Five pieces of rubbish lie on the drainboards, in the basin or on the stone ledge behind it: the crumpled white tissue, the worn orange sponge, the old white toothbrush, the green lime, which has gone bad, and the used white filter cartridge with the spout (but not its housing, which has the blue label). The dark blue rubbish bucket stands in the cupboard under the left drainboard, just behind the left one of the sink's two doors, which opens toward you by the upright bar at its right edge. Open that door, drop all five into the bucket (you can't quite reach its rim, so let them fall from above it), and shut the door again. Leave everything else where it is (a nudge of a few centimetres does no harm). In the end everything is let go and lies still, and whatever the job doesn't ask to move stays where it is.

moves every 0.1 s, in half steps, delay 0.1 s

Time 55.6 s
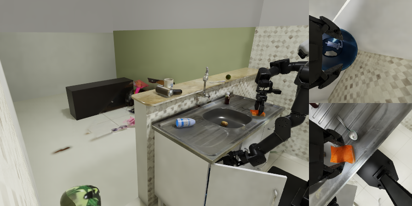C521 R716658597499600501483501401065e778568637 L603736524428562531529486595093e696624493

R500526497
R501518499
R500508500499498499528
R500504500499498499528
R500502500500500500525
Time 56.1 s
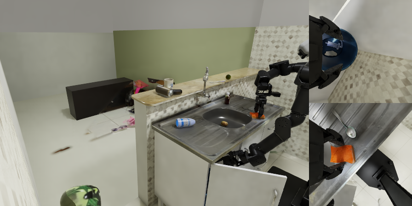C521 R716663597500600501484501401074e778571636 L603736524428562531529486595093e696624493

R500502500500500500512
hold
hold
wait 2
R499488499
R499478499
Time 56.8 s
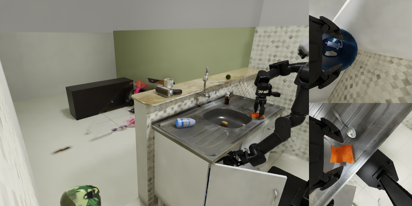C521 R716663597500600500484500401093e777570636 L603736524428562531529486595093e696624493

R499456501
R499440501
R496458504
R496484504
hold
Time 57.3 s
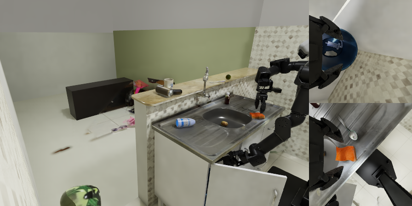C521 R716654596500600500484500401093e778566638 L603736524428562531529486595093e696624493

hold
R479490527502512504500e506494503
R432464595506540517500e519480512
R379422691512574531500e536462520
R360368784517600546500e550446526
R416404696511564532500e534464516
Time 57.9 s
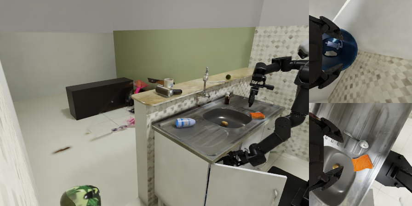C521 R700644622487599508450501413093e782561640 L603736524428562531529486595093e696624493

R446374725509568537500e541462514
R467326794510592551500e553454517
R488354737509572539500e546462513
R523362699508558535500e538468509
R543364698505560538500e538470506
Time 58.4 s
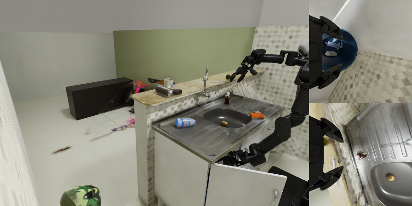C521 R690611681467589533410481460093e793551644 L603736524428562531529486595093e696624493

R556370685507556534500e538472506
R527442573503522514500e516488501
R500490508
hold
hold
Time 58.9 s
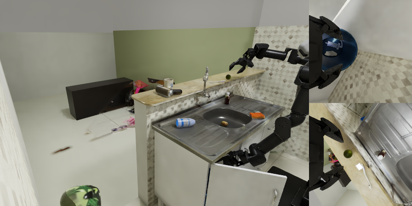C521 R698593707464582545407467485093e798548645 L603736524428562531529486595093e696625493

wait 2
L504500498e501500499
L514496494506504503500e512504487
L534492488509512505500e528506471
L553488476512514508500e543508452
L571478466514518511500e556506435
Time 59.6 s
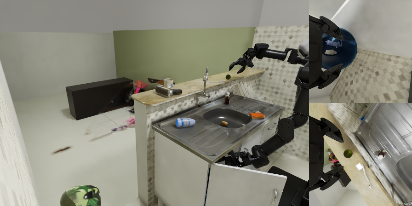C521 R697593707463582545407467484093e798548645 L606734523428558538534482592093e700625488

L588466460516522512500e567500423
L602450451517526514500e578492412
L613434445516528515500e584482406
L621418436515528517500e585470402
L630404436516532518500e584456403
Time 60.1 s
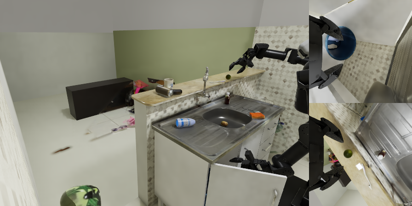C521 R697593707463582545407467484093e798548645 L630720513433541561556475579093e717623469

L634394434513534518500e580446410
L631390437509532517500e576436415
L624388442507530515500e569430422
L618392449506530514500e559430435
L605402456505526513500e548434446
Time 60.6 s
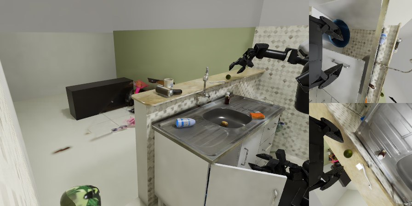C521 R697593707463582545407467484093e798548645 L662693500449524583580478555093e734609448

L584418464503522511500e537444458
L564440476502518507500e526458472
L536464485500510506500e515474484
L515484493e507488493
L504496498
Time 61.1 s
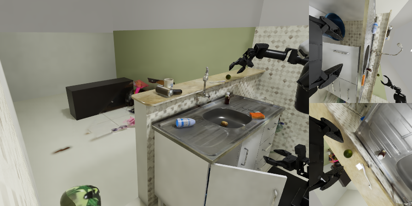C521 R697593707463582545407467484093e798548645 L678677493461519590589484542093e742598440

hold
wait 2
L501486531506510506500e490506502
L503450605515540522500e461524507
L516406681524578545500e423544515
L536376708527606567500e389554527
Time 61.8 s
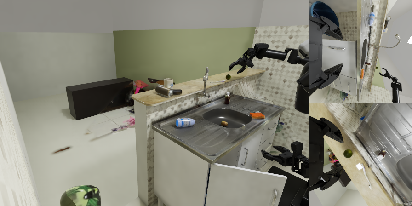C521 R697593707463582545407467484093e798548645 L681670506479510597597491522093e736601441

L560378681523618583500e369550536
L561406627518614591500e364538542
L544446572508600590500e372522541
L521478533501578578500e398508535
L500492514501546551500e436502524
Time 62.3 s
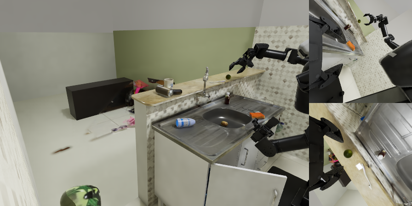C521 R697593707463582545407467484093e798548645 L696650539564517575557554438093e709610448

L493496507502518521500e472500512
L499502501500504506500
hold
hold
hold
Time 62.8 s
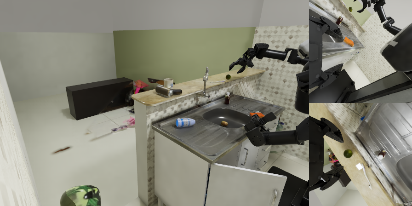C521 R697593707463582545407467484093e798548645 L695649540571528565538562432093e701610452

hold
L502500507499502499500e497502503
L509502522497504497500e492508514
L520504546496510496500e485516527
L529504569493516493500e477524544
L538502585491520492500e469528559
L546500596489524495500e462526572
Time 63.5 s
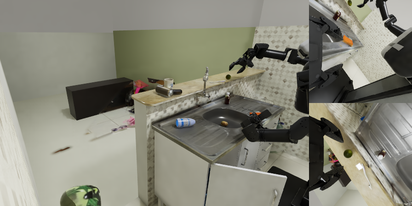C521 R697593707463582545407467484093e798548645 L699650550577528558535557426093e698613458

L555498602484530499500e455524582
L561494605483532503500e449518592
L561492602480532509500e446510598
L558494593475532515500e445502602
L552496585474532522500e443490606
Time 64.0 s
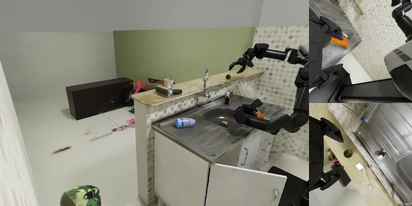C521 R697593707463582545407467484093e798548645 L713651575587538532514542411093e686617479

L543498574475528529500e442478605
L530502561474524536500e443468598
L514504549476520540500e447460593
L498506542478514540500e453454585
L485506536480508542500e457450575
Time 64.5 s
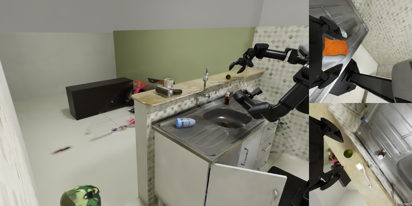C521 R697593707463582545407467484093e798548645 L720653591576565503488519403093e673611502

L477506527483504541500e463450565
L472502521487504537500e470454555
L471502516489502529500e477460542
L475500512493500521500e482468530
L482500508495498514500e489480517
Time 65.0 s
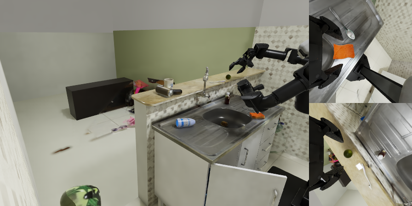C521 R697593707463582545407467484093e798548645 L714654597553584492482502402093e666601516

L493500502499500507500e496492507
hold
hold
hold
hold
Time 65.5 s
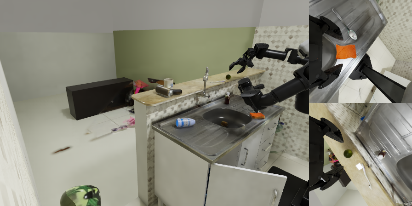C521 R697593707463582545407467484093e798548645 L712654598549587491483500402093e665599518

L503512500
L508524500
L513530498
L514530497e496492504
L514528497e492488506
L508528494
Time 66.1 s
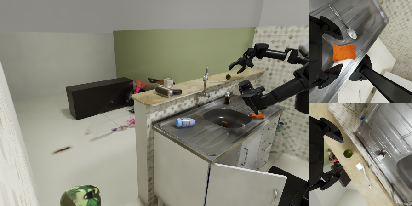C521 R697593707463582545407467484093e798548645 L715659598549587492483501402093e665599518

L508520497
L507516498
L510516498
L507510498499500499460e496494504
L504504498499500499460e496492504
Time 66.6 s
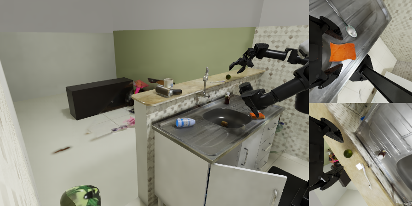C521 R697593707463582545407467484093e798548645 L717664597549587491483500402091e665599518

L497500500499500501460
L497500500500498500460
L500500500500500500460
L500500500500500500460
L500500500500500500460
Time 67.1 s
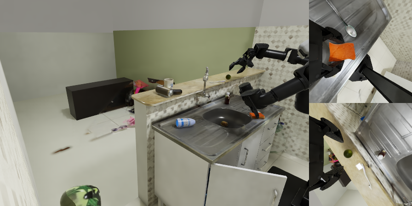C521 R697593707463582545407467484093e798548645 L717664597549587491483500402066e664598519

L500486500
L500472500
L500442503
L499422504
L500414506
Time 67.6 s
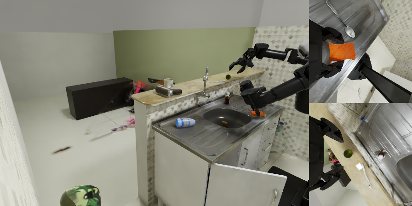C521 R697593707463582545407467484093e798548645 L717657596549587490483499402066e663596519

L499414504e472452509
L499448504e479462508
L493482504
hold
hold
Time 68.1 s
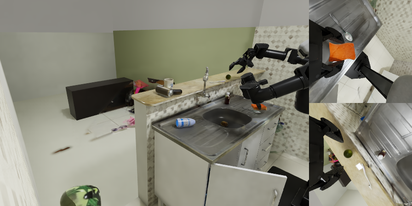C521 R697593707463582545407467484093e798548645 L717644597549587491482500402066e660590520

hold
L504500498500500497490e501504499
L513498495501502493490e505512491
L525496491504504484490e511526483
L534494485506506476490e518540473
L536492479509508467490e523550461
L533492477512506464490e530558451
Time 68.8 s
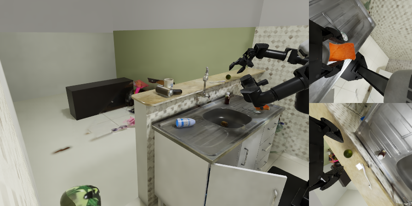C521 R697593707463582545407467484093e798548645 L722643595559580492479506402066e662596516

L528492471515504461490e537560441
L519490463517500459490e542562430
L505494457519496460490e547558418
L490500449522492463490e553552412
L479506441523488467490e557544405
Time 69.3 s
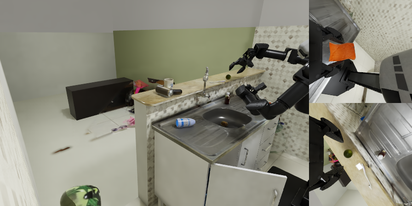C521 R697593707463582545407467484093e798548645 L727640586582557501482529406066e672610500

L469512431522484471490e560536399
L461518422522480477490e561524398
L457524412521478484490e560512397
L454528404518478490490e557500400
L455530399515478495490e554492405
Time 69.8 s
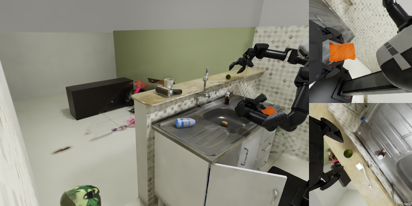C521 R697593707463582545407467484093e798548645 L719643567590536523502551414066e686616476

L458528399511478500490e550484412
L464524405509480503490e543478422
L469520413506484506490e537476435
L475516424504488507490e530478448
L482512444503490506490e522482463
